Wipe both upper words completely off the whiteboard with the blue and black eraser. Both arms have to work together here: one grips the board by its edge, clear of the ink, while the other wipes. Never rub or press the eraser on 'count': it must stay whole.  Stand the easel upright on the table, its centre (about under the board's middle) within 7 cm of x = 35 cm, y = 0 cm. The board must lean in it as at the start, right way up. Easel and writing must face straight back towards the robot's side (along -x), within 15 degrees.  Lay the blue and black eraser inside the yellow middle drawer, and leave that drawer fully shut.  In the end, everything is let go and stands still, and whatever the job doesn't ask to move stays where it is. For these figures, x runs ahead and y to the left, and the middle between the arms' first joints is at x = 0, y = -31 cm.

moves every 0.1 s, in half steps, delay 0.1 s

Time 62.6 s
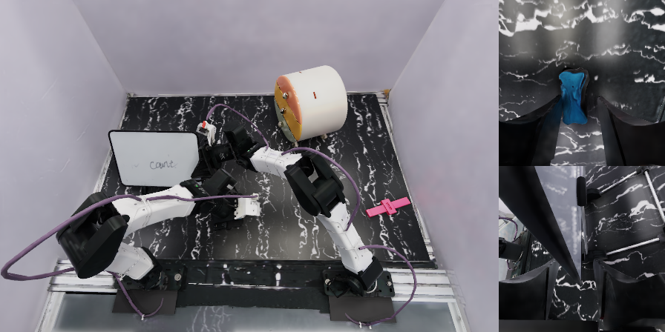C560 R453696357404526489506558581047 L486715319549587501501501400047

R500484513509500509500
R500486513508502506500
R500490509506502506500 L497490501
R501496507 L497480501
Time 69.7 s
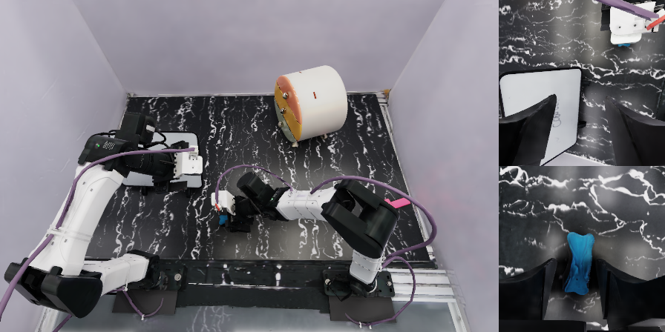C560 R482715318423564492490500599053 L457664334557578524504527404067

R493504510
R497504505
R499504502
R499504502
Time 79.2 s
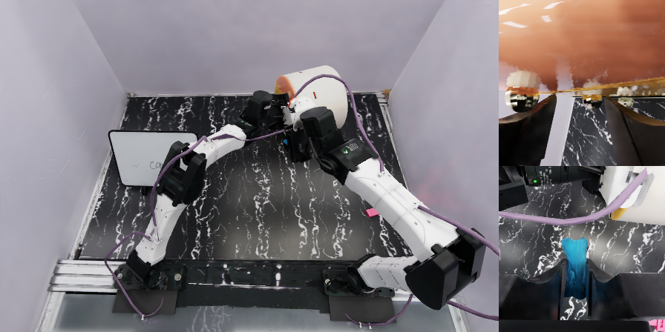C560 R532662358470563572592499539020 L532683415569530566522578441067

L508522489494504503500
L508522489494504503500
L507518490496504503500
L506508494
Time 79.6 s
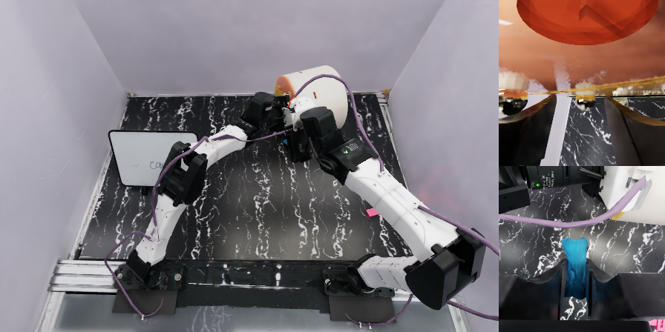C560 R532662358470563572592499539020 L533686414569533565521577439067

L504498497
L504498497
L504498497
L504498497
hold
L504498497
hold
hold
L504498497
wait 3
L503498499500502500460
L501500498500500500460
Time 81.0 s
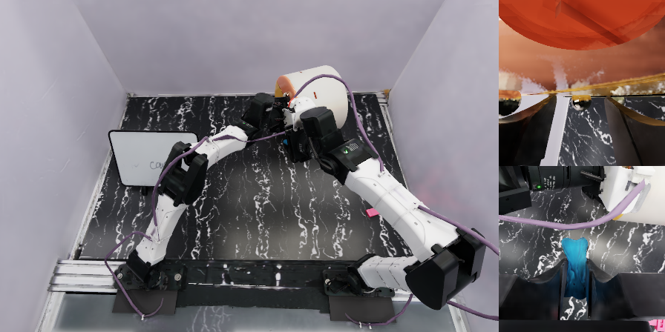C560 R532662358470563572592499539020 L533686413569533564520576439061

L500500500500500500460
L496500503500498500481
L496500503500496500486
L496500503500496500488
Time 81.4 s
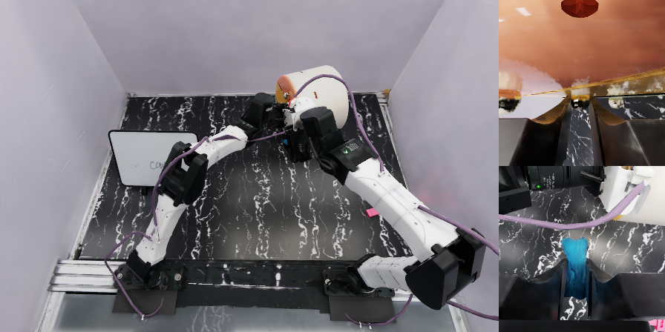C560 R532662358470563572592499539020 L534686413570533563520576438023

L496500503499496502488
L496500503500496500488
L496500503
L496500503
L488500501
L480500499
L465502493
L450502487
L426502481
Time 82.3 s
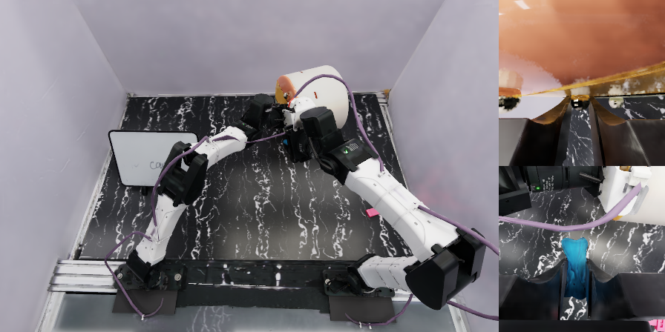C560 R532662358470563572592499539020 L533686413571531564521577439023

L413502476
L403504473
L402504470
R498500508 L402504470
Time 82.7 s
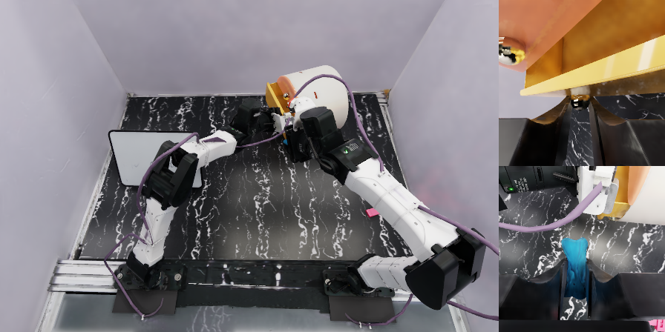C560 R532662358470563572592499539020 L523686409570531565522577440023

R496500516 L402504470
R488500539 L412504473
R484500559 L419504477
R476498578 L437504482
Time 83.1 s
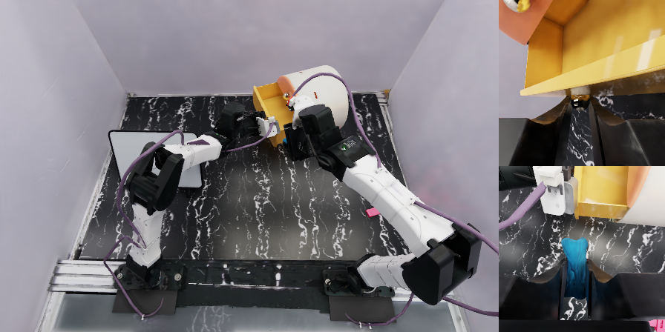C560 R531663361471564571592499538020 L511686405570531565522577440023

R473498588 L449504486
R473492583505498503490 L458504489
R472488587507498504490 L464504490
R472486587507498504490 L468504492
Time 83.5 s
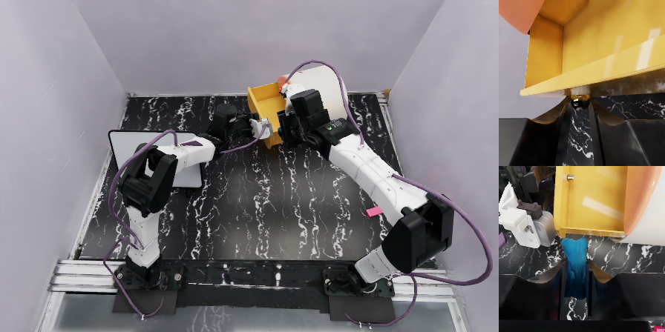C560 R528665373473566570593499538020 L507686404570531564522577440023

R471486589507498504490 L472504494
R471492589505498503490 L474504493
R472498587 L473504495
R474498582 L476504494
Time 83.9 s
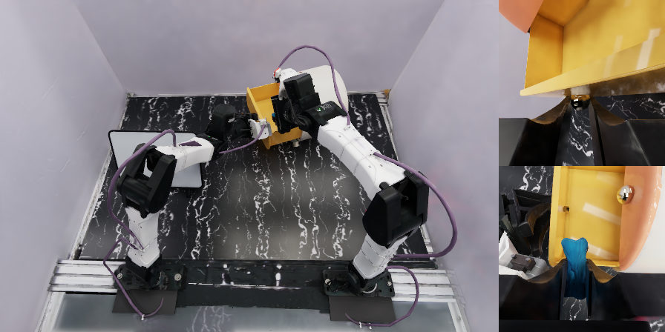C560 R524664387472564572593499537020 L506686403570531564521577440023

R478502579 L484504496
R480504571 L490504497
R483506561 L496504498
R488508544 L496502498
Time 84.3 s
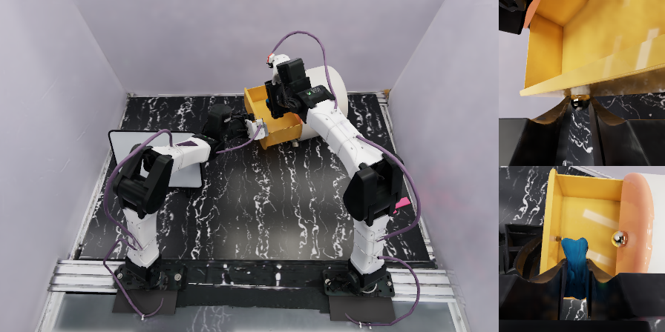C560 R520663401471562573593500537020 L504686403571531564521577439023

R490510531 L496502498
R494508524
R494506524
R496508520
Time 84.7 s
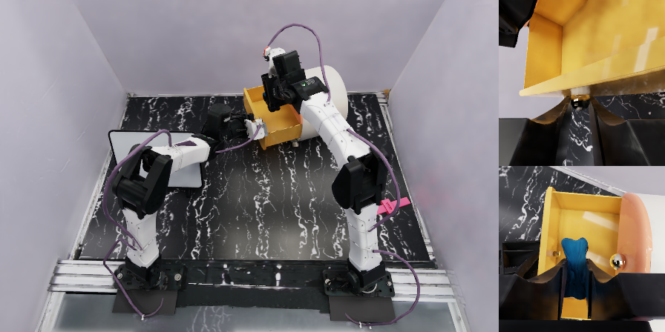C560 R517663408471562573593500538020 L503686403570532563521576439023

R496510516
R498510512
R497510510
R498510512
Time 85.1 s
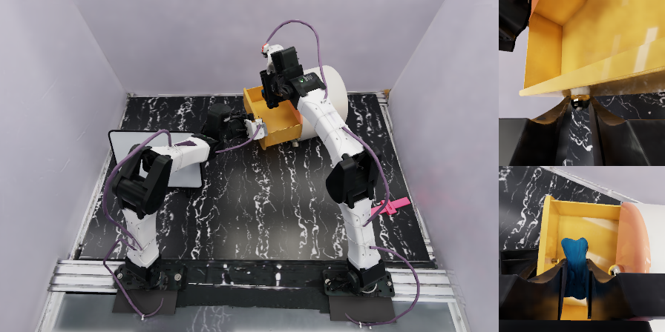C560 R517664411471562573593500538020 L503686403570532563521576439023

R498510512
R500510509
R502510501
R502510496
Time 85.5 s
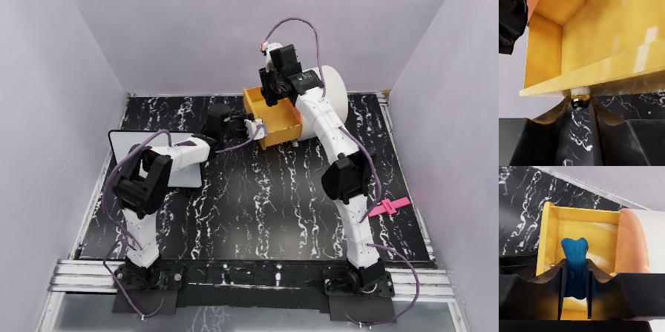C560 R516664414471562573593500538020 L503686403570532563521576439023

R501504498
R500502500
R500502500
R500504500
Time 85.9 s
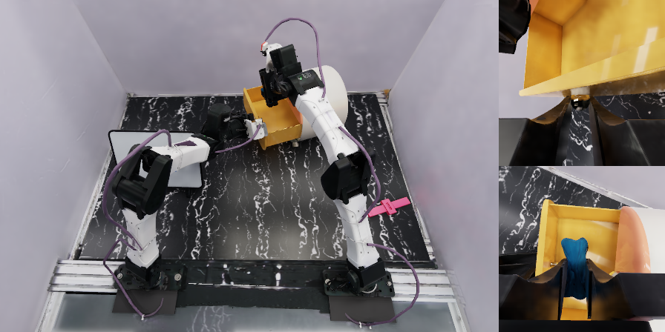C560 R516664413471563572593499538020 L503686403570532563521576439023

R501506498
R500506500
R500514500
R500524500
R500548500
R501566498
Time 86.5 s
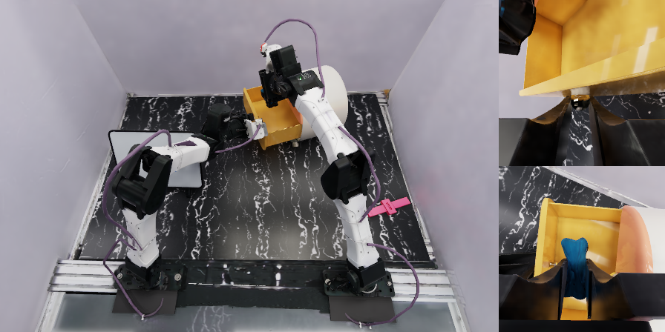C560 R516667413471564571592499538020 L503686403570532564521576439023

R500560500506500501490
R495530504517500507490
R493492512524500511490
R491472516527500512490
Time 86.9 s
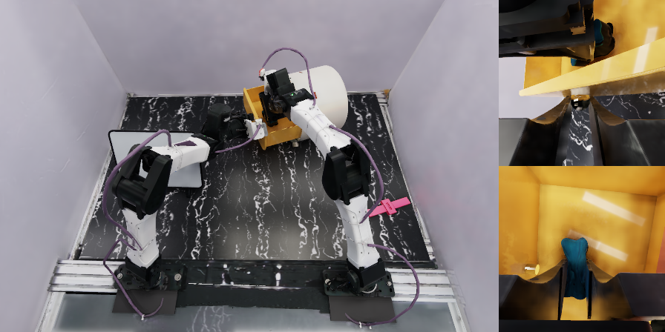C560 R518689411474572564592499539020 L503686403570532564521576439023

R492476514522500510490
R494486508517500507490
R496490503513500505490
R499498497510500503490
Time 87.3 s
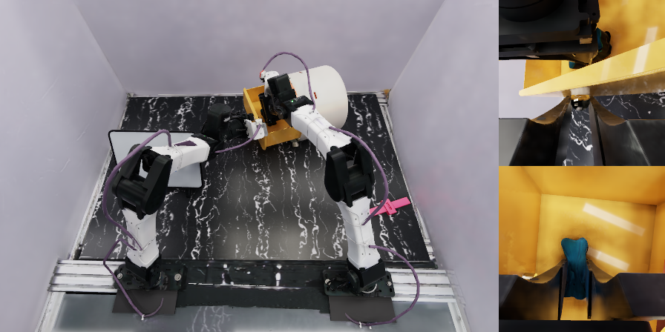C560 R516690414471566570592499539020 L503686403570532564521576438023

R501498494
R502498492
R503498490
R506498489
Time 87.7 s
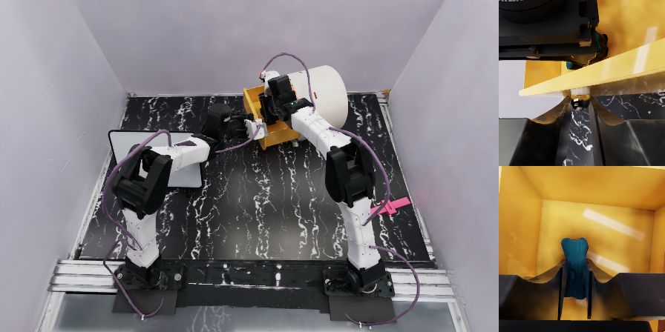C560 R516690414470563572592499539020 L503686403570532564521576438023

R507498488500500500514
R505498487500500500514
R504500488498500499513
R503498490
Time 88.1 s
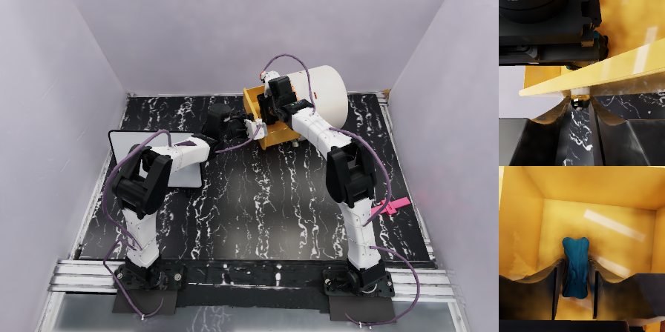C560 R516690414469562572592500539032 L503686403570532564521576438023

R506498494
R506498494
R506498494
R503488495
R502478496
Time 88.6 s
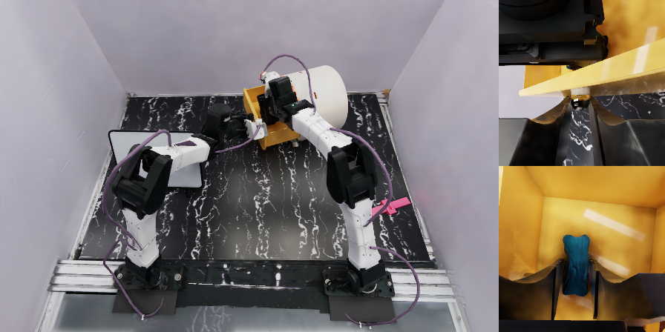C560 R516690413469563572592500539033 L503686403570532564521576438023

R501448498
R501420503
R498390508
R494368515510502503500
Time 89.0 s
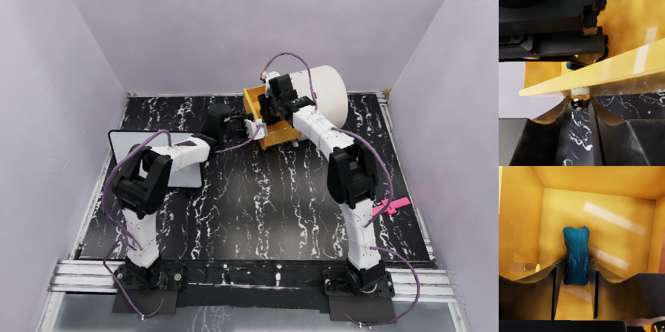C560 R517687411471567569592499539033 L503686403570532564521576438023

R492392514510502503500
R500420496
R507450479
R517466452
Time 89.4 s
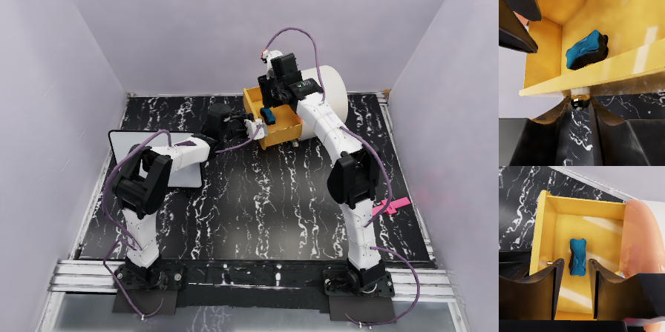C560 R517670411470563572592499539033 L503686403570532564521576438023

R519452435
R518442433509500505500
R510432435516500509500
R501438444519500510500
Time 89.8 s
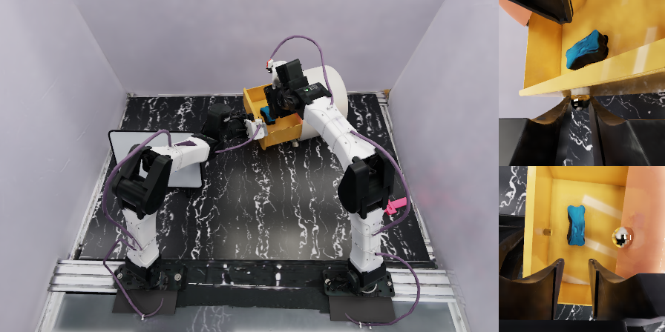C560 R523669399473570567592498538033 L503686403570532564521576438023

R501458439516500509500
R492468464514500508500
R492466464514500508500
R496464461515502510500
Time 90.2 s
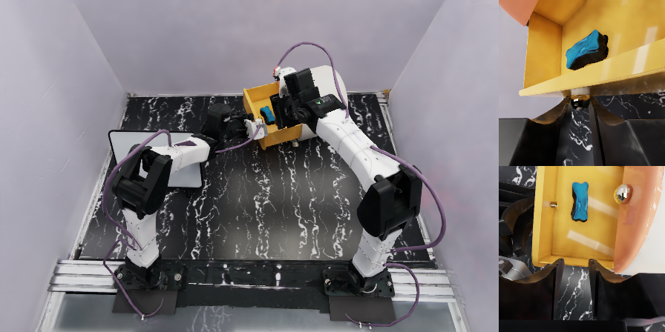C560 R526665387473568568592498539033 L503686403570532564521576438023

R503472440511502508500
R497466460513502509500
R496458461515502510500 L507500504
R497464460513502509500 L512500504
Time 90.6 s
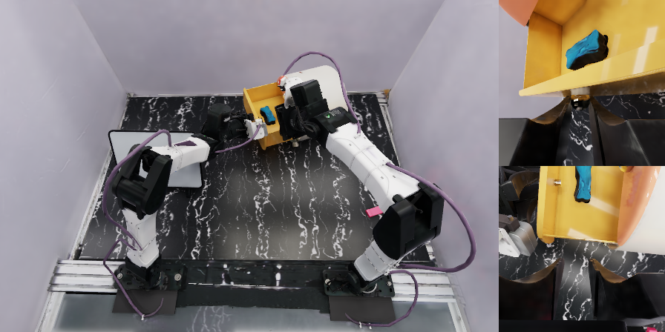C560 R529664376472568568592498539033 L503686403570532564521576438023

R503478440510502507500 L517500507
R497478460510502507500 L514500508
R498474458510502507500 L535500514
R502476454508502506500 L555500520
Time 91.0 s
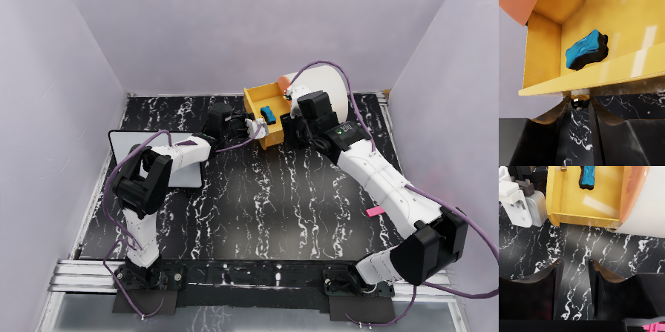C560 R531661366471565570592498540033 L503686403569534564520576438023

R501490455504502505500 L573498525
R499488463 L579498526
R493488487504504505500 L576498527
R490498502 L578498528
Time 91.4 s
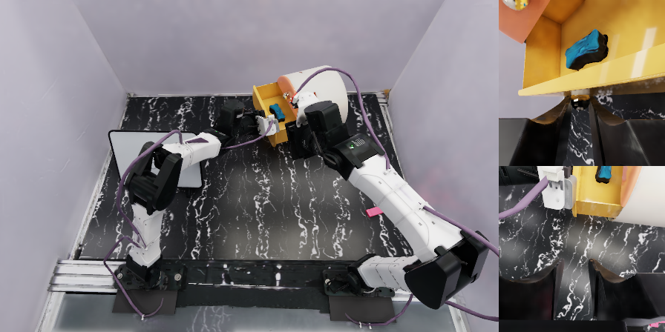C560 R533658358470563571592498540033 L513686406569534563520575438023

R488504510 L574498526
R487504511 L566496524
R487504511 L547498518
R487504511 L537498515504500500540
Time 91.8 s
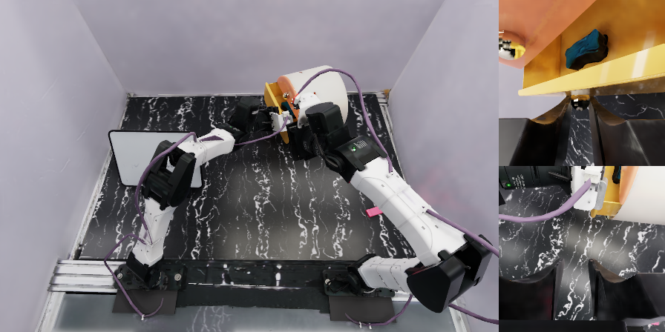C560 R534658357471563572592498539033 L524686409569534563520575438023

R487504511 L532498513504500500540
R489504512 L535496514504502500534
R491502513 L538488514508502498500
R494496511 L535480512511504497500
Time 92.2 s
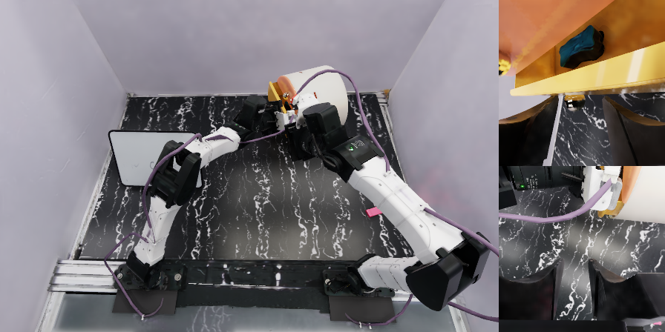C560 R533659357471564571592499538033 L527689411568538563520574435062

R495490509 L533478511512504495500
R497488505 L533478511512504495500
R498490504 L536476513513504493500
R499492502 L536478513513504493500
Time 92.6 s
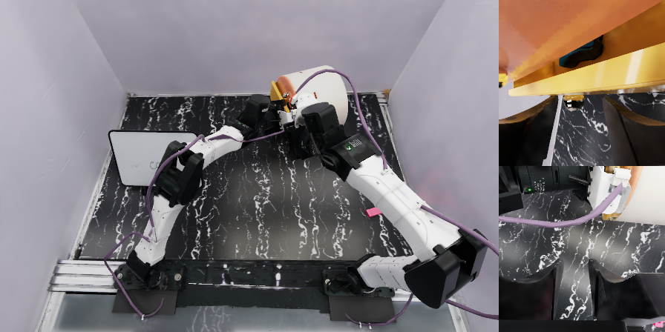C560 R532659358471563572592499538033 L529689411568538563519573435062

R500494500 L536478513513504493500
R500494500 L531478510512504495500
R500494500 L525478509512504495500
R500494500 L521478507512504495500
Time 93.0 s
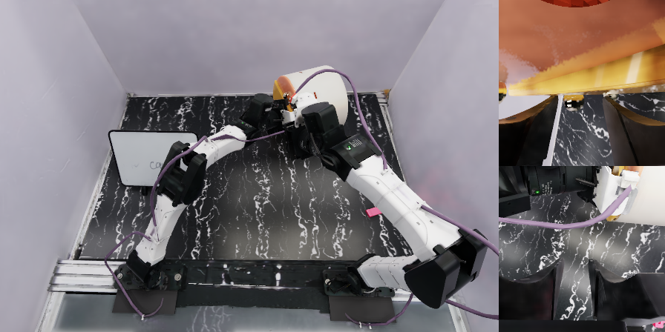C560 R532659358471563572592499538033 L531689412568538563520573435062

R500494500 L520476509512504495500
R500494500 L520476509514504494500
R500494500 L520474509514504494500
R500494500 L519476508514504494500
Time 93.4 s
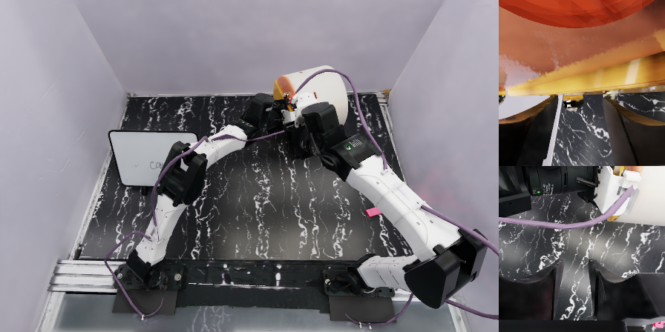C560 R532659358471563572592499538033 L531689412567539563519573434062

R500494500 L516476509512504495500
R500494500 L512476507512504495500
R500494500 L509476505509502496500
R500496500 L507478504509502496500
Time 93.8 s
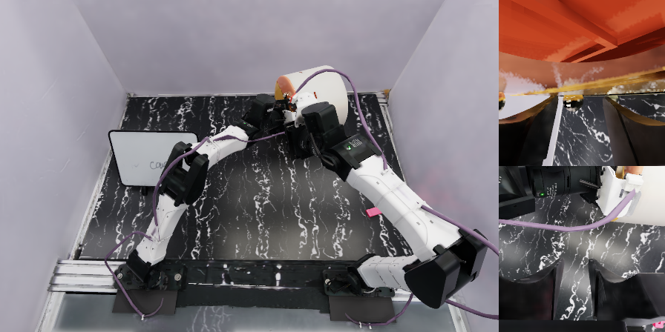C560 R532659358471563572592499538033 L533689413568537563520574436062

L505480503506502497500
L505482503506502497500
L504486502
L504488500
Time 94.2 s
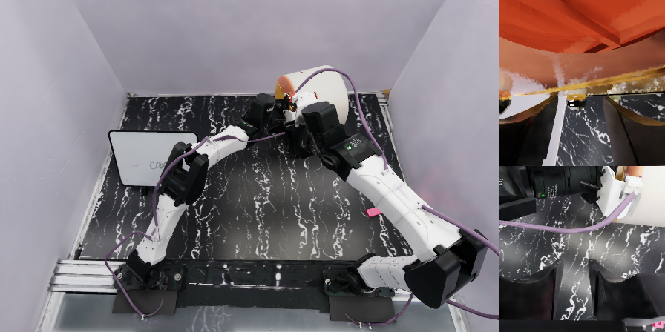C560 R532658358471563572592499538033 L533688413569535564519576438062

L503492499
L503494499
L499502497
L500502496
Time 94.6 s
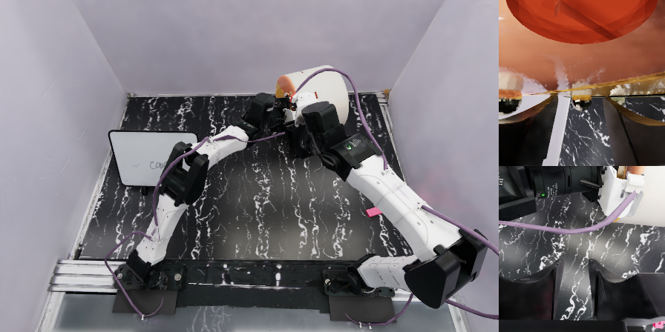C560 R532658358471563572592499538033 L534686414569532565521577439063

L500502496
L500502496
L499502497
L499502497
L499502497
L499504497
L499504497
L499504497
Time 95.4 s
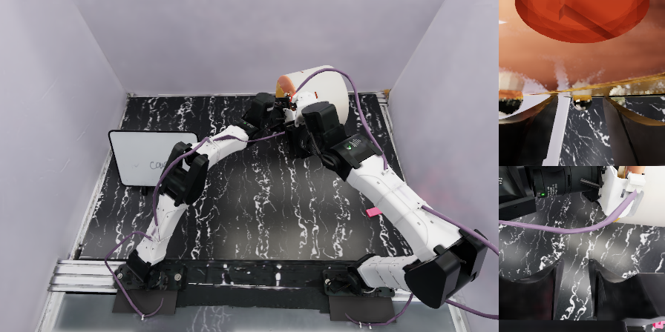C560 R532658358471563572592499538033 L534686414569533564520577439063

L492502494497500501513
L486500488497500501513
L470498484498500499509
L456500476
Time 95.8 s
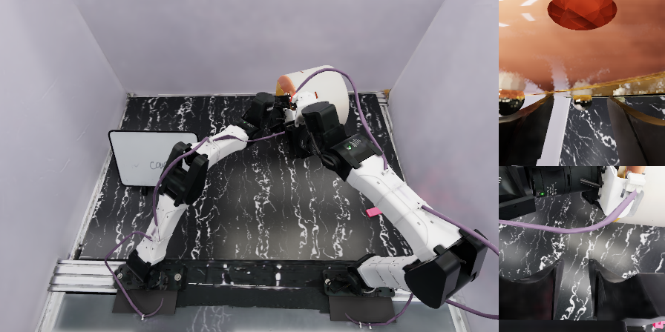C560 R532658358471563572592499538033 L534686413570533564520577439074

L439496474
L433480480
L439468495505492498500
L437466503508490498500
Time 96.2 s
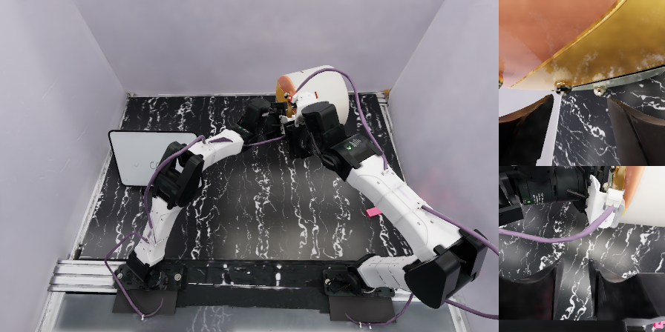C560 R532658358471563572592499538033 L530688407572536559517574435075

L441474505507490499500
L442490498504492500500
L444494499504492502500
L447492501504492502500
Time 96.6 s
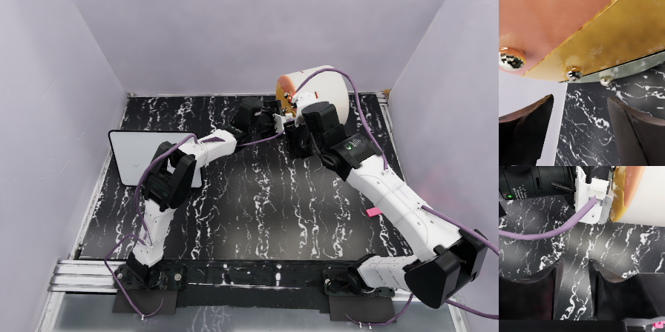C560 R532658358471563572592499538033 L525685406572534560518575436075

L453490502504492500500
L455488503504492500500
L456490501504492500500
L452492501504492502500
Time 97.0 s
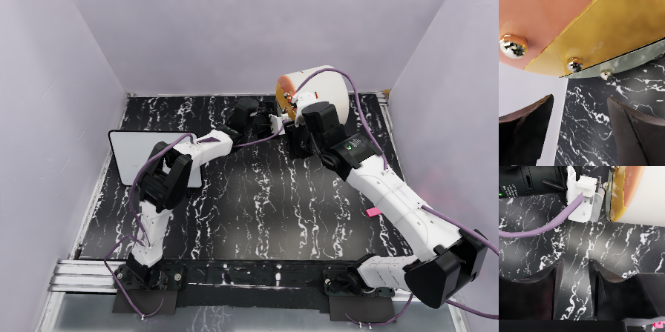C560 R532658358471563572592499538033 L523685405572534560518575436075

L455494503504492502500
L460494506504492502500
L466494504504492502500
L469498504504492502500
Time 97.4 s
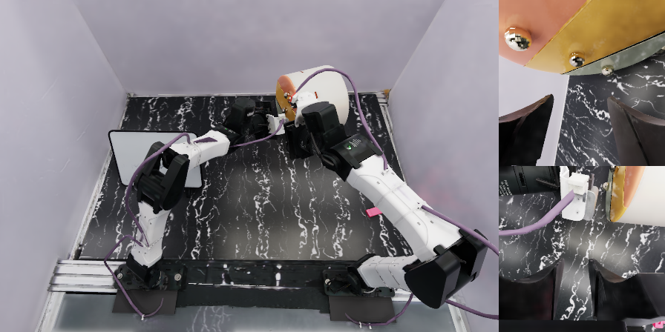C560 R532658358471563572592499538033 L521684405573533560518575437075

L469498504502490501500
L468498505502490501500
L471494507502490501500
L479492509504492502500
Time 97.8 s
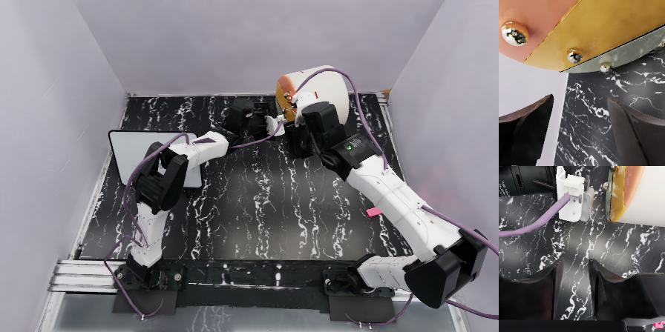C560 R532658358471563572592499538033 L519685404572534561518575436075

L487496507502494501500
L494504503
L497510501
L498508499
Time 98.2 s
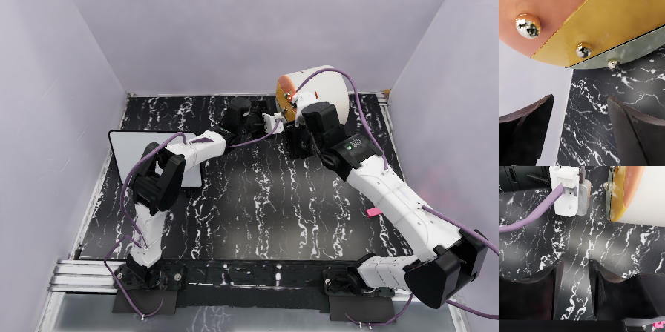C560 R532658358471563572592499538033 L517683405571532563520576438075

L500506500
L501506498
L501506498
L501506498
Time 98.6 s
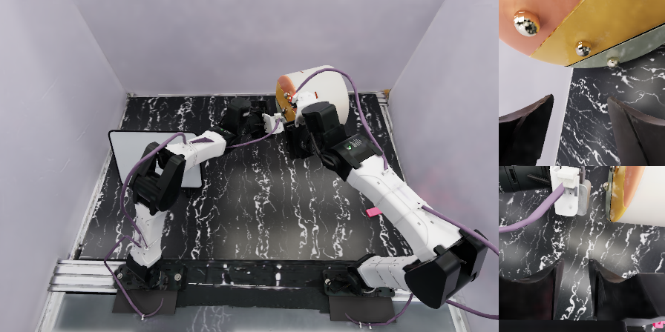C560 R532658358471563572592499538033 L517683405570533563520576438075

L501506498
L503504499
L501504498
L500504500
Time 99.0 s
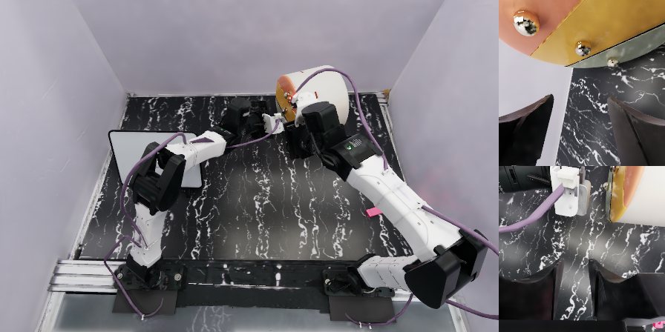C560 R532658358471563572592499538033 L517683405570533563520576438075

L500504500
L500504500
L500504500
L500504500
